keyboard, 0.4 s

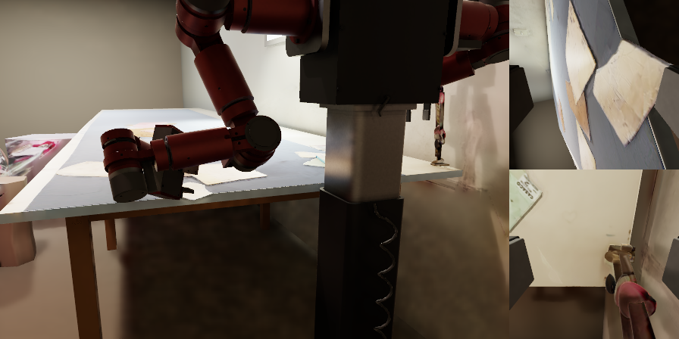R 592 104 1376, 4 100 -1, 93 -3 36, 78. L -160 202 896, 30 41 86, -13 91 -39, 78. Camera 273, 0 21 98, 100 0 0

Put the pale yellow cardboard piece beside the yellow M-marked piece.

R> x1 L> a4 f16 s7 i6 l2
